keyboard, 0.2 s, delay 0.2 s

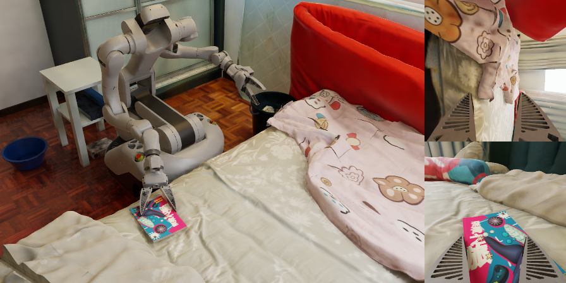R -209 1120 1151, 17 41 -90, -97 -7 -22, 120. L 257 1026 1933, 62 36 -70, 24 -93 -27, 99. Camera 1550, 0 56 83, 100 0 0

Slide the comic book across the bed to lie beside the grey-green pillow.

R> d4 r4 w1
